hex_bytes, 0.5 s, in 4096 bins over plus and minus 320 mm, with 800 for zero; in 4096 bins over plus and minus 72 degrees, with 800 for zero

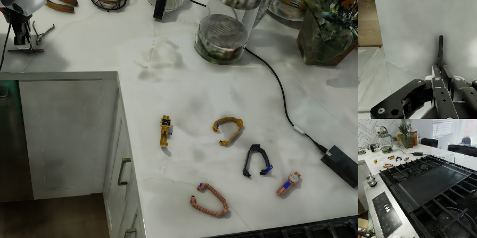R -240 854 846, 13 99 2, -15 0 99, 9. Camera 869, 16 78 61, 98 -20 0

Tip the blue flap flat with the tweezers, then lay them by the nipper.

8018007FB8057FD7FDBD0
